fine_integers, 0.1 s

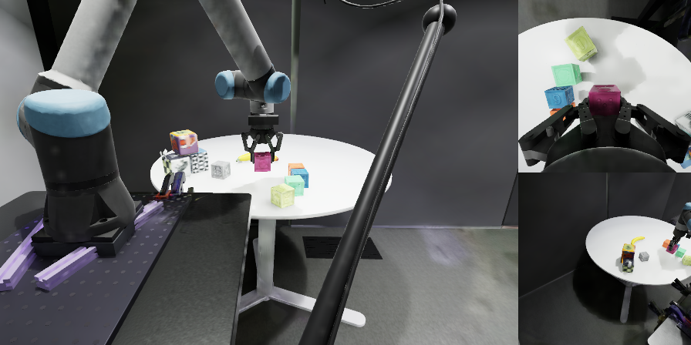R 479 -317 109, 0 -1 -100, -6 100 -1, 50. Camera -507 -319 436, 93 1 -36, 1 -100 0
47861,-31699,10877,914,-31388,101,5030

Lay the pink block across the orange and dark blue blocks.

52798,-42424,10698,1323,-31335,-20,1051
